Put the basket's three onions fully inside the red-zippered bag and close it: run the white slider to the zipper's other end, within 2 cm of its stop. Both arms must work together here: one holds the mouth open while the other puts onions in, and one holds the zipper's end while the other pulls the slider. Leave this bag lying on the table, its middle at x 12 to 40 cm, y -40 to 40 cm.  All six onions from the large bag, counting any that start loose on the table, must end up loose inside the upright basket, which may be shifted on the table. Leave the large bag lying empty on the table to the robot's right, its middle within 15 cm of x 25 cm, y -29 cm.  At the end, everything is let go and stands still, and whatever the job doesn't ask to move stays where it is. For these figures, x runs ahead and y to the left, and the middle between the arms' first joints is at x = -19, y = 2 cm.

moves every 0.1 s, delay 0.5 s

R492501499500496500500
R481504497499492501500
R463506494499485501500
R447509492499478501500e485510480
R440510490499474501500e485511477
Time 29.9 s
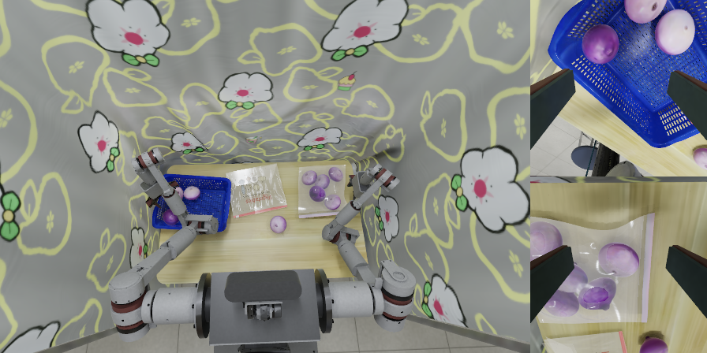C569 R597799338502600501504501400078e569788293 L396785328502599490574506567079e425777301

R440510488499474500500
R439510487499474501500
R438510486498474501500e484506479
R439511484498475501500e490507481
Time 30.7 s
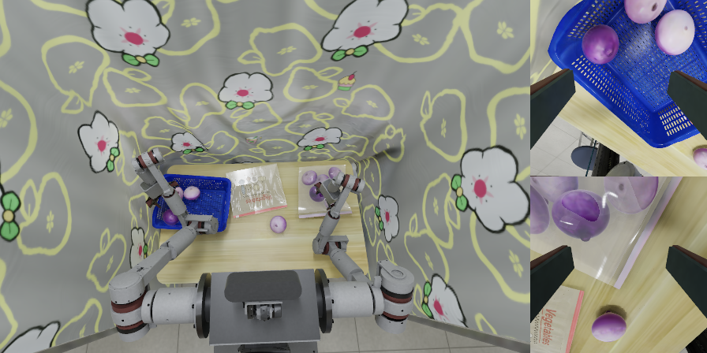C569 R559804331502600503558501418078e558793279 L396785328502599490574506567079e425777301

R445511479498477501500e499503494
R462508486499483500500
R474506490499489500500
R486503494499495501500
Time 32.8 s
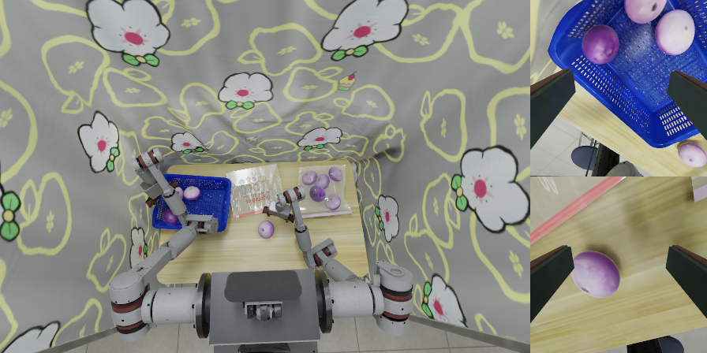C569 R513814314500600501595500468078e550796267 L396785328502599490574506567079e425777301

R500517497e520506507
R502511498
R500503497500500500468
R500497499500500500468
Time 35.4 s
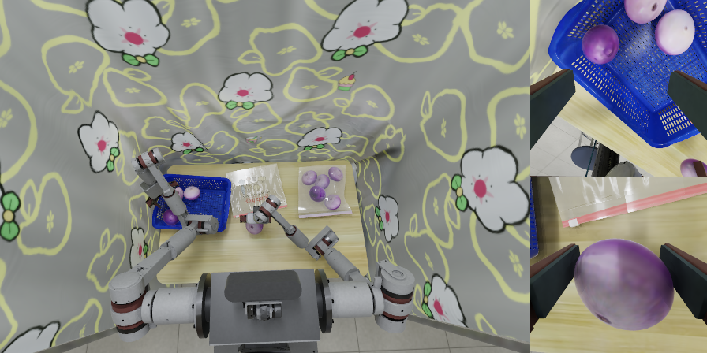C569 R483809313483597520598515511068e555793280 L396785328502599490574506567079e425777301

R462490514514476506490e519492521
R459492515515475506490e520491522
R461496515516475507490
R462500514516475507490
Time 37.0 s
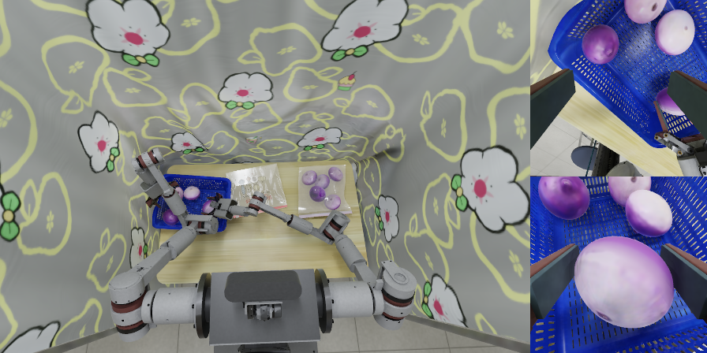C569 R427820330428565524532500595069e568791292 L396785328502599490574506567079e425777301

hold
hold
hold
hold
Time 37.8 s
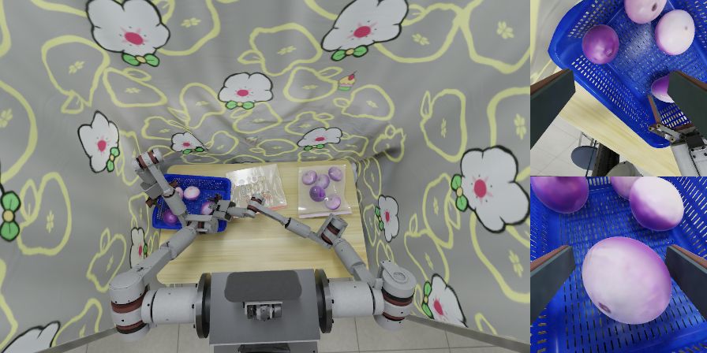C569 R425821331427564525532499595076e566792289 L396785328502599490574506567079e425777301

hold
R501491499
R503483498
R512468496
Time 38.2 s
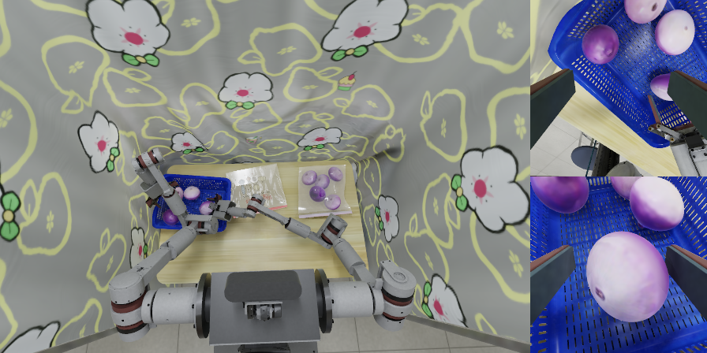C569 R425821331427564525532500595076e566792289 L396785328502599490574506567079e425777301

R520457494
R529452492
R536453492
R541462497505502501460
R544471502509504501460
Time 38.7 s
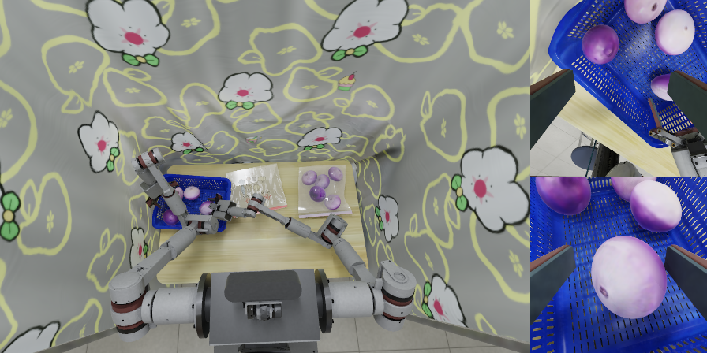C569 R427815328428565524531500595076e567792290 L396785328502599490574506567079e425777301

R547480505510505501460
R547484506511506501477e534512487
R537490505509505500492e525511486
R525493503505503501500
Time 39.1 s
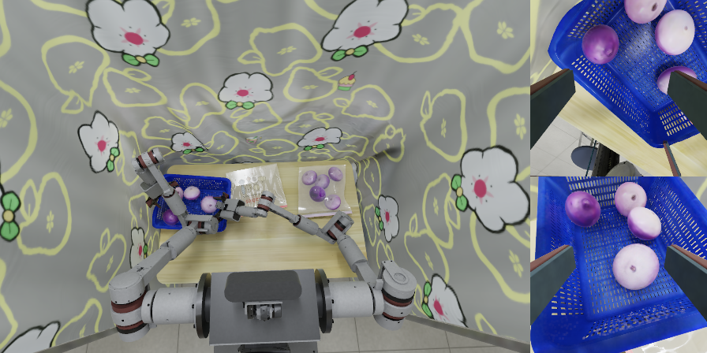C569 R441795326427563526532497595067e574791293 L396785328502599490574506567079e425777301

R512497502
R504500501
hold
hold
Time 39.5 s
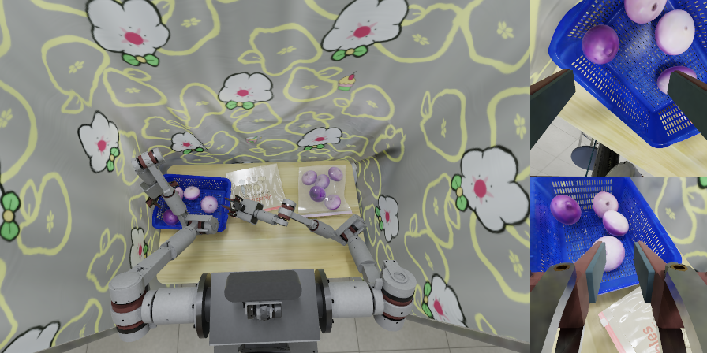C569 R459788328428557540539485591025e585794292 L396785328502599490574506567079e425777301

Re499500499
R498500499501499500500e498503495
R497499497503498500500e497506490
R496500496504497501500e497509484
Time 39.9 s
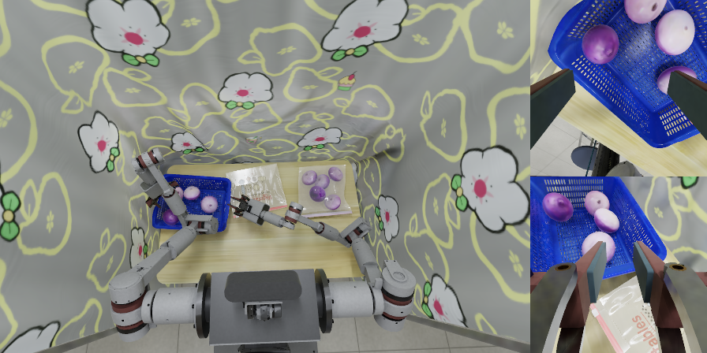C569 R462788329429556542540483590025e589795290 L396785328502599490574506567079e425777301

R495500495504496501500e496511479
R495500494505496501500e494513474
R495499494506496501500e493514469
R497501495507496501500e493515465
R498501496508496501500e492515461
R500503497508497500500e491514457
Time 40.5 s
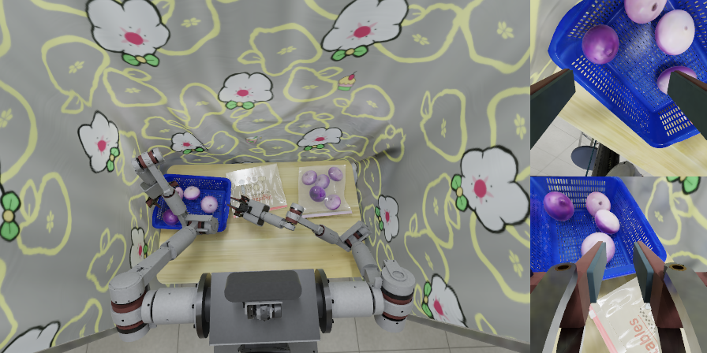C569 R462788328427554543537479590025e589798285 L396785328502599490574506567079e425777301

R502504498509497500500e490512454
R505506499510498499500e491510451
R508509500510500497500e490508449
R511511501510500496500e489505447
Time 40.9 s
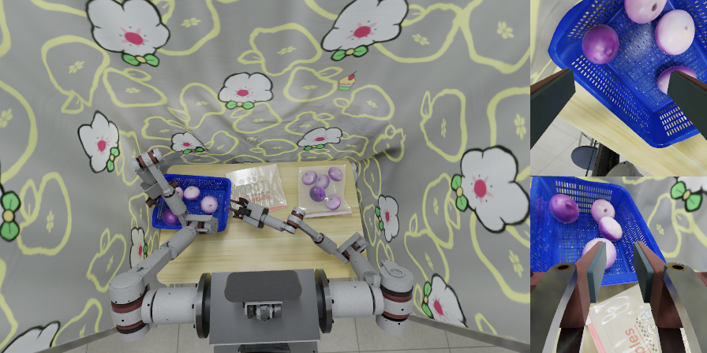C569 R460788326423547543530467590025e586804269 L396785328502599490574506567079e425777301

R514513501510500496500e490502445
R517517501510502494500e491499445
R520521501510503492500e490496446
R522523499509502491500e490492447
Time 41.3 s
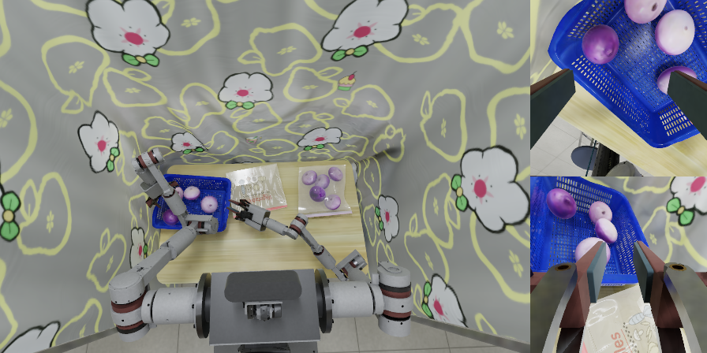C569 R462790326423542548526452584025e583809249 L396785328502599490574506567079e425777301

R525525498508502490500e490490448
R526527497508502490500e491487451
R527528495507502489500e492485453
R528529493505502487500e491484457
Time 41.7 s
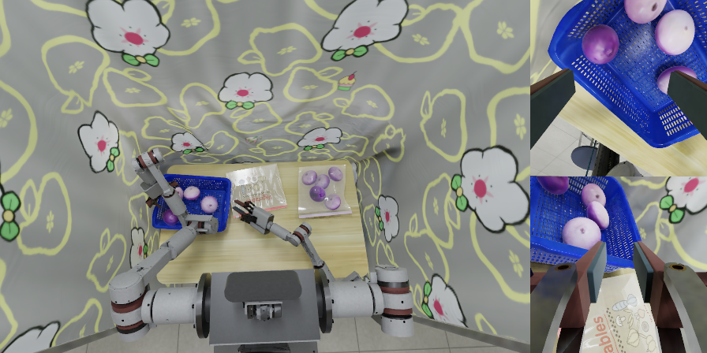C569 R467794327426539555523438575025e580809230 L396785328502599490574506567079e425777301

R527528491505502487500e492483461
R525527490505502488500e494483464
R524526489503501489500e494483468
R522522489502500490500e494484474
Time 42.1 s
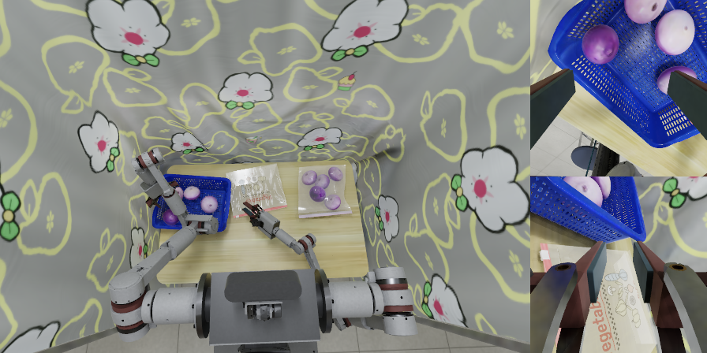C569 R478804328433541563514424564025e576805209 L396785328502599490574506567079e425777301

R519519491502500491500e495486478
R515516492501501493500e496489483
R511511493501501495500e497492488
R506506496501500497500e498495493
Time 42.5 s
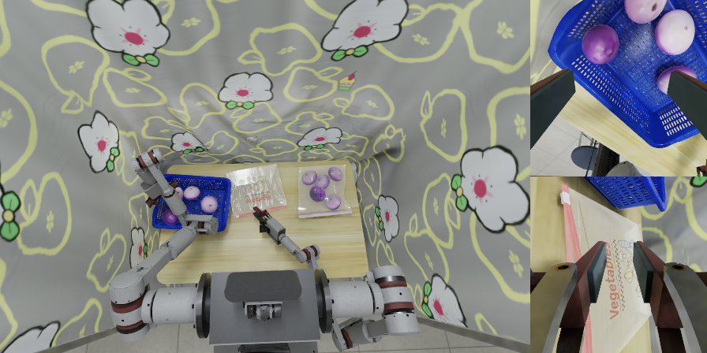C569 R490816324444547568498417556025e574797192 L396785328502599490574506567079e425777301

R503503498e499498498
hold
hold
hold
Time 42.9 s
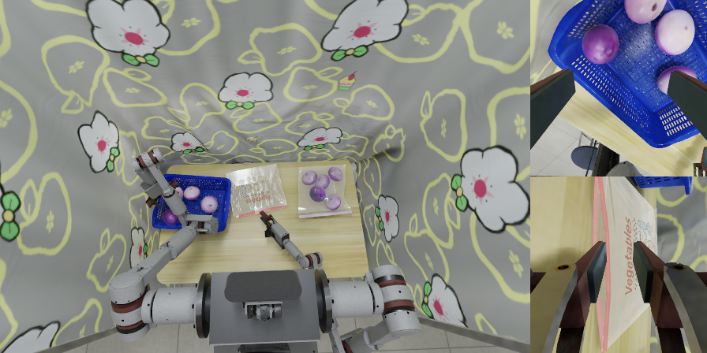C569 R497822321449550570490416553025e572793185 L396785328502599490574506567079e425777301

hold
R499505504 L504506506
R497510508499501499500 L509512512501500500500
R496512513 L519525522503501500500
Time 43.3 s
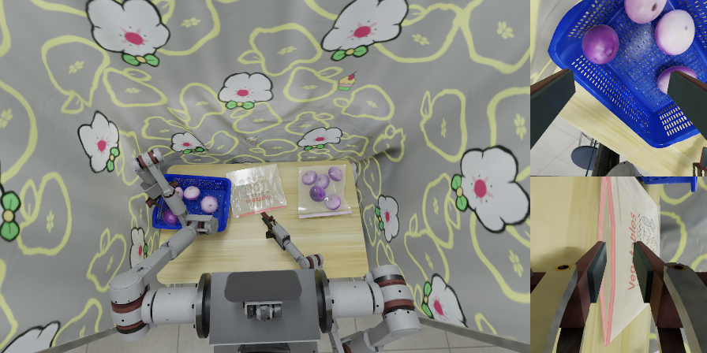C569 R498823321450551570489416553025e572792183 L396785328502599490574506567079e426777301

R496511515e500510517 L526535531504501500500
R497508516e504512519 L531542525504501500500
R498505516 L533545518505501500500e510524467
R498504515 L526535509503501500500e497523473
R498504513 L515524502501501501500
R499502507500501500475 L507511501
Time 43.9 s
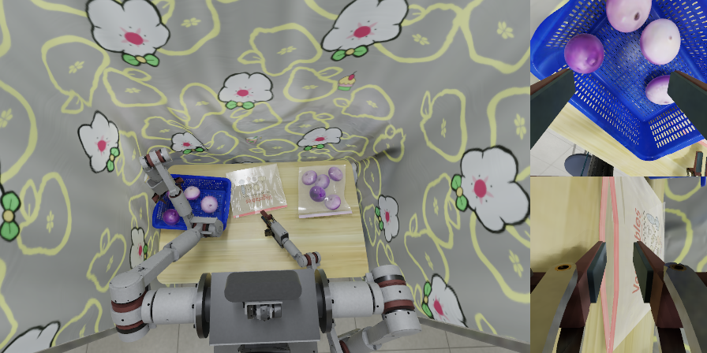C569 R497827325451552570489416554025e570793186 L400792336501600494574504568079e431779297

R500500502500501500475e506504504 L503503499e496504497
R499500500500500500486e508504504 Le495503500
hold
hold
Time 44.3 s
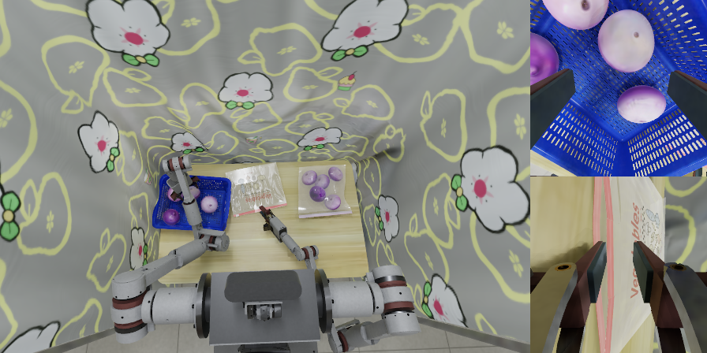C569 R495829331451551571489416553025e570797193 L411808344500600499574500567079e437786287

hold
hold
hold
hold
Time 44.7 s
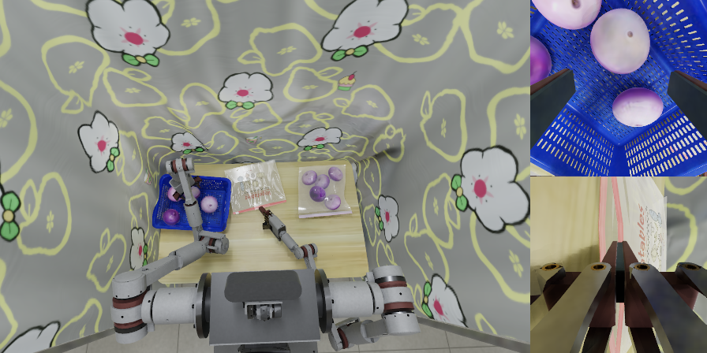C569 R495829332451551571490416554000e570798195 L413810344500600500574500567079e436787285

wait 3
L500511499
L501522498
L502536496e484520477
L503546495e478525471
L499540495
L499529496
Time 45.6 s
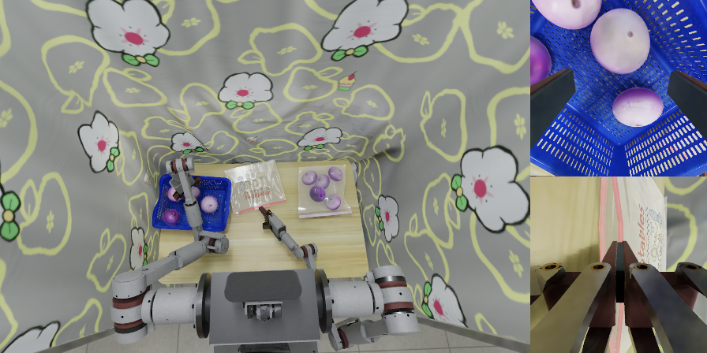C569 R495829332451551571490416554000e570798195 L413811344500600500574500567079e435789283

L499517500e480510491
L498511501e474509496
L496503501500501500469
L498497500500500500469
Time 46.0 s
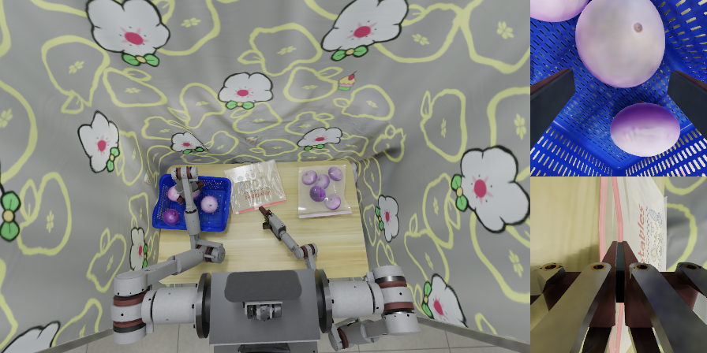C569 R495829332451551571490416554000e570798195 L413825343500600500574500567079e431795276

L500497500500500500477e484503502
L500497500500500500495e479504502
L497499500
L499500501
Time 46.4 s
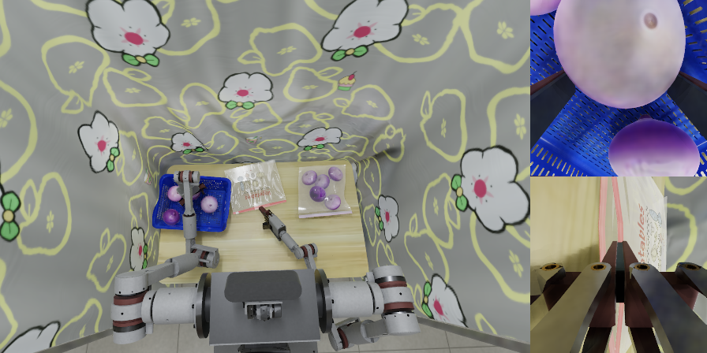C569 R495829332451551571490416554000e570798195 L413832343500600500574500567075e424799272

hold
hold
L500491500500500500532
L500483500500500500532
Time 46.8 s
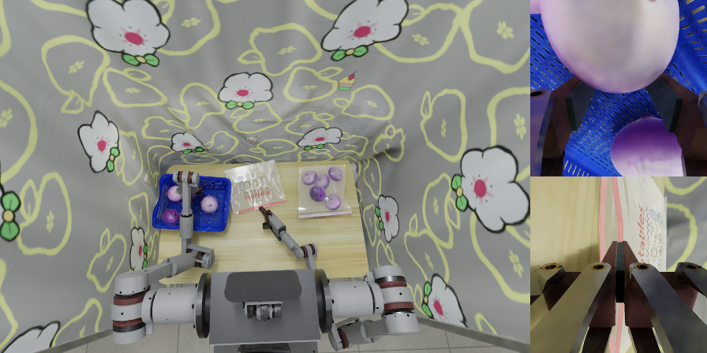C569 R495829332451551571490416554000e570798195 L413831343501600500574500567046e419800272

L501467501501500500522
L501455501501500500505e492487527
L501463503e489489524
L498475503
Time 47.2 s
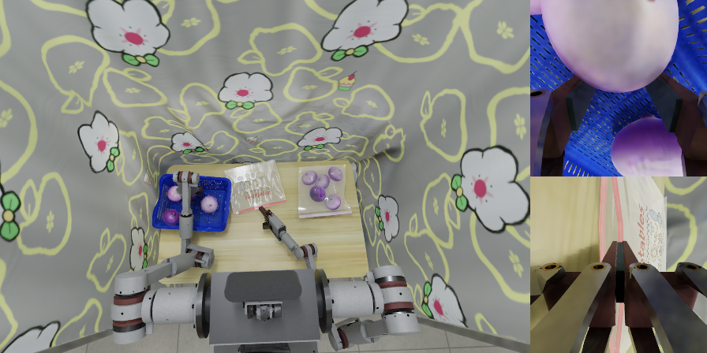C569 R495829332451551571490416554000e570798195 L413830343500600500574500567056e419799274

L499488501
L500497501
hold
hold
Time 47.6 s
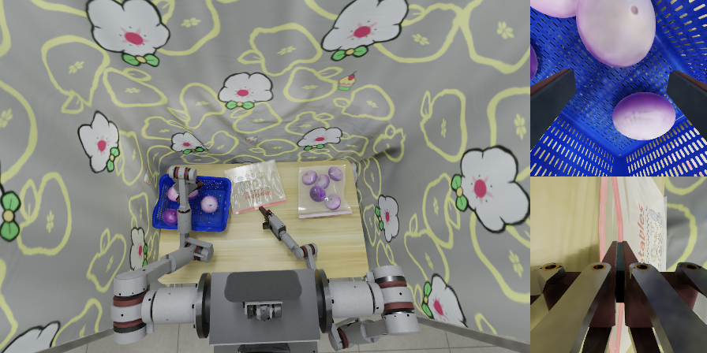C569 R495829332451551571490416554000e570798195 L413817343501600500574499567078e418796280

hold
hold
L497509503
L494517505
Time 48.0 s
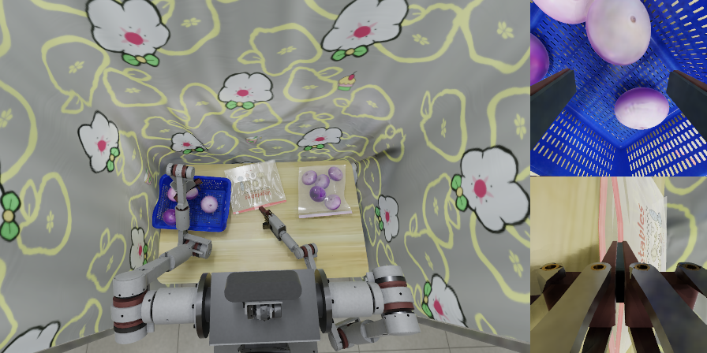C569 R495829332451551571490416554000e570798195 L413813343500600500574500567078e416795283

L493531504
L495542502
L497536499e484512482
L498526498e484508487
L497516500
L497511501
L498503501500500500469
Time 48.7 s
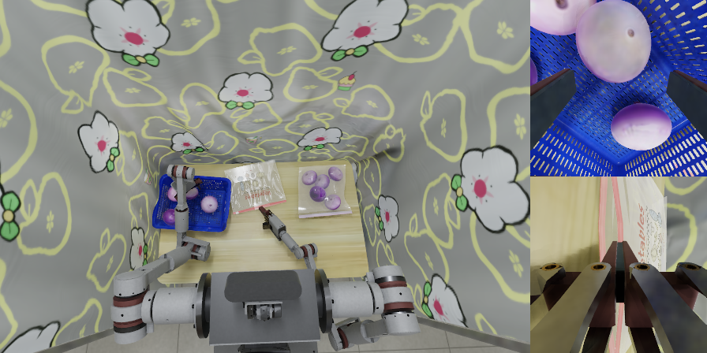C569 R495829332451551571490416554000e570798195 L411821346500600502574498567078e414796280

L499497500500500500469
L500496501500500500478e492499504
L500498501500500500488e490499503
L499499500500500500490
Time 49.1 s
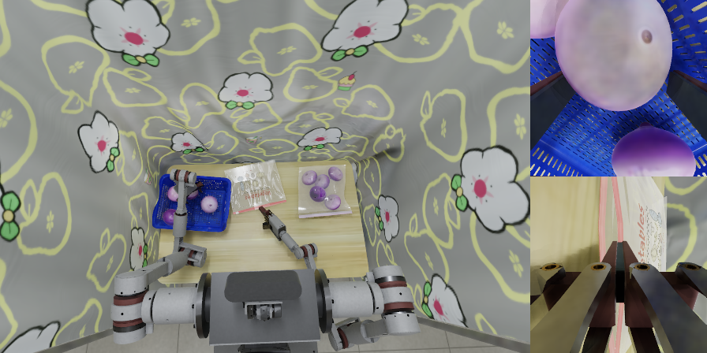C569 R495829332451551571490416554000e570798195 L410832346500600501574499567078e410800274

L500499500500500500490
L500500500500500500490
hold
hold
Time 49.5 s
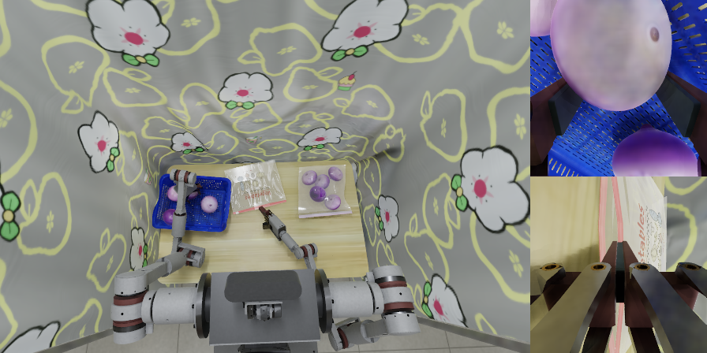C569 R495829332451551571490416554000e570798195 L410832346501600500574499567058e409800274

L500500500500500500521
L500500500500500500521
L500500500500500500517
hold
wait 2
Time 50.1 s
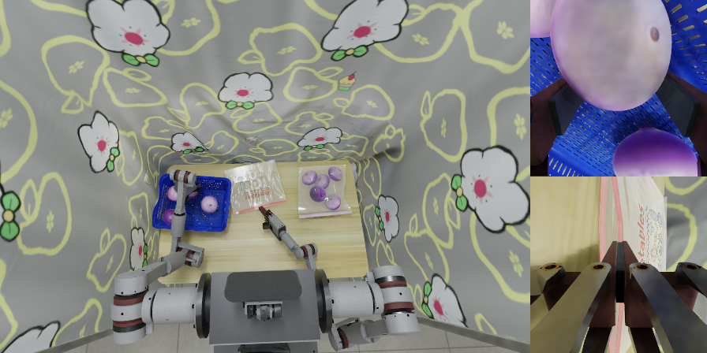C569 R495829332451551571490416554000e570798195 L410831346501600500574499567060e407800274

hold
hold
hold
L498499502
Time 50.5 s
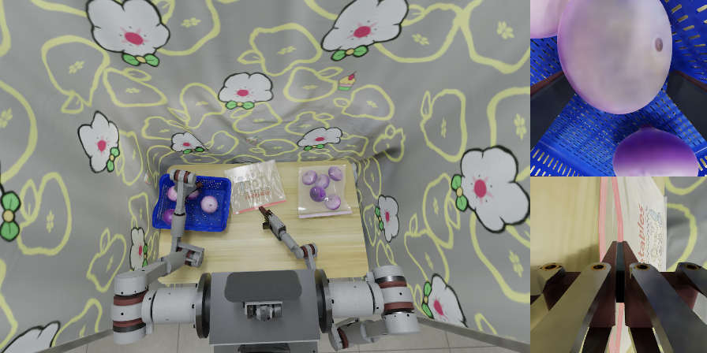C569 R495829332451551571490416554000e570798195 L410831346501600500574499567077e407800274

L496500505
L497500504
hold
L500500500500500500470
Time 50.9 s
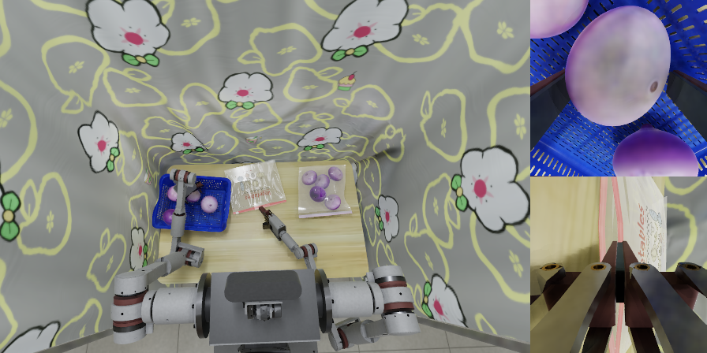C569 R495829332451551571490416554000e570798195 L410831346501600500574499567077e407800275

L500500500500500500470
L500500500500500500478
L500500500500500500482
L500500500500500500482
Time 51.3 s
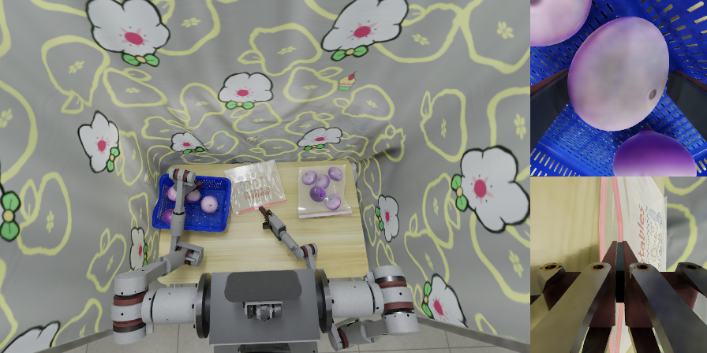C569 R495829332451551571490416554000e570798195 L409831347501600500574499567077e407799275

L500500500500500500482
hold
hold
hold
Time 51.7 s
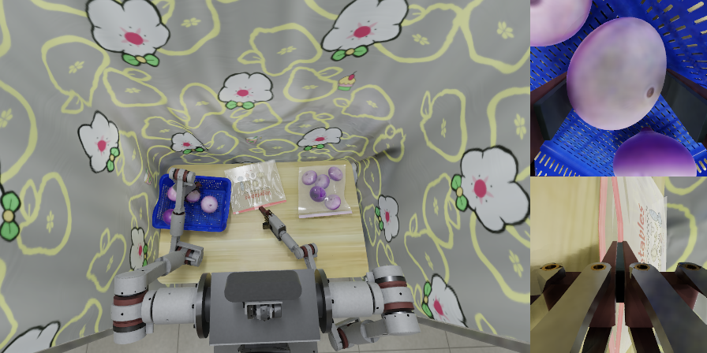C569 R495829332451551571490416554000e569798195 L409831347501600500574499567066e407799276

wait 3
R499491502497502500500 L500490500
R498482505495504500500 L500479500
R494462512491508500500 L501460501498498498490
R490450515486511499500e428482531 L501445501496495495490
R489452515488513502500e459498544 L509450502496493493490
R492465513491513503500 L518462501496493492490
R495474511489518504500 L531470499494489485490
R494473512487523505500e504518585 L540472497493486479490
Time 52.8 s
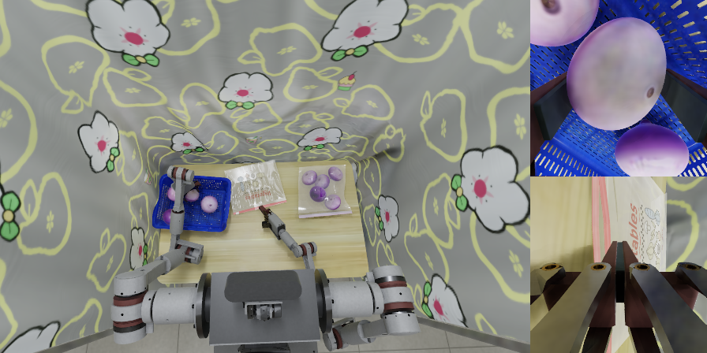C569 R495826333456557569489420560000e562796197 L409825346501600499574500567066e408797279

R493473513487524504500e506512602 L552473495492484476490e539480510
R494473515487525504500 L560474494491483475490e542482503
R494476514487525505500 L552480494491486478490
R495479512486525505500e503475596 L545485494492488480490
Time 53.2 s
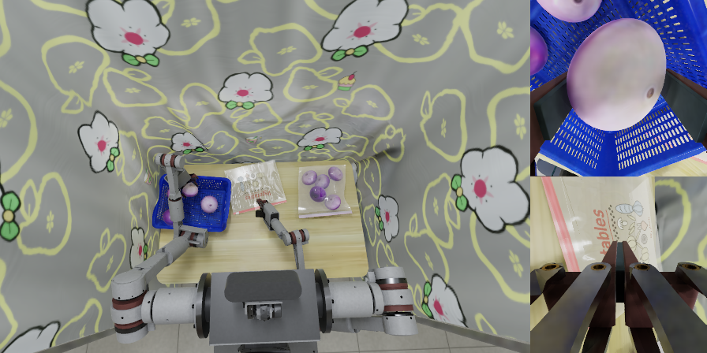C569 R493809338471571564511436576000e544795219 L416805346517598492563495577066e417787293

R496483509490525507500e504476573 L546489494489487478490
R498485509494526508500 L549491492486487476490
R500492503495528509500 L547495491486487476490
R499494501496528510500e502487526 L546497491486487477490e495530463
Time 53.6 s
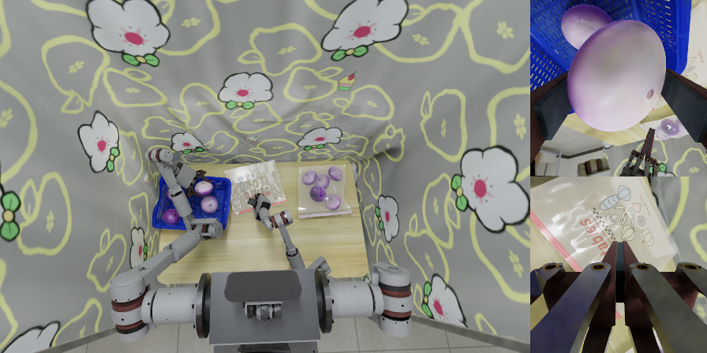C569 R490801341488584553546457578000e544795254 L438795344552585489540487591066e432780295

R499497499496527510500e504488523 L533499492489490483490e495524468
R501498499496528509500 L520501493493494489490
R500500498495527509500 L510501496496497495490
R499500497495526510500e502492513 L503501498e484511492
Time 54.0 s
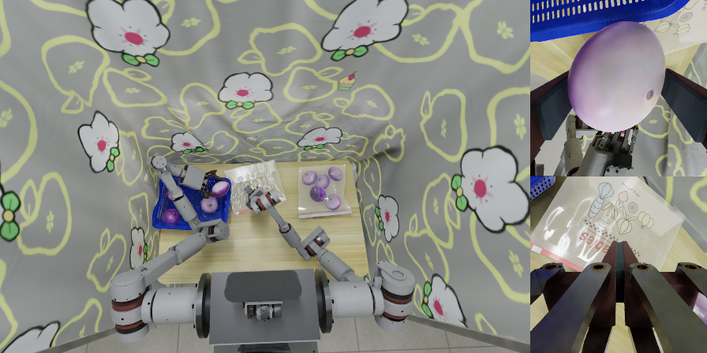C569 R489796343497590544579475556000e543787278 L459789343580559490517493598066e438783289

R500499499497520507500e504495511 Le476514493
R501499500499512504500 L498503499
R500500500499506502500
Re502499503 Le494503498
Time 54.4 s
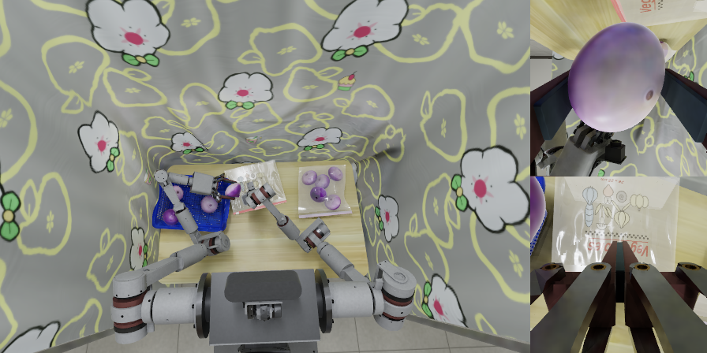C569 R488796342500592539597490524000e543783284 L469789341590543494506502600066e437790280

Re504500504 Le491505497
hold
hold
hold
